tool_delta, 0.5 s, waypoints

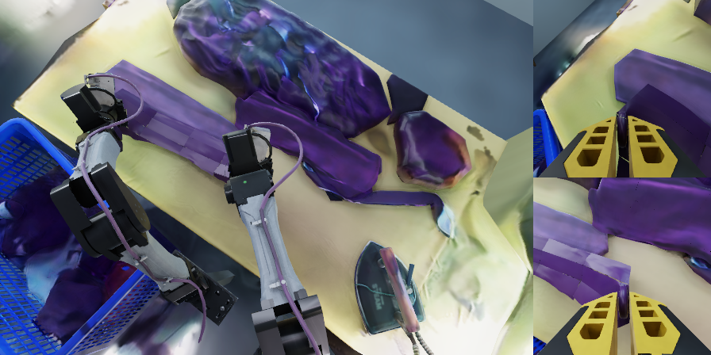R -34 770 247, 0 87 49, 98 8 -15, 8. L -430 789 425, -30 62 73, 94 29 15, 8. Camera 888, 0 96 26, 100 0 0

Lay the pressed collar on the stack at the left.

R560438517501511507492 L573455550500516505492
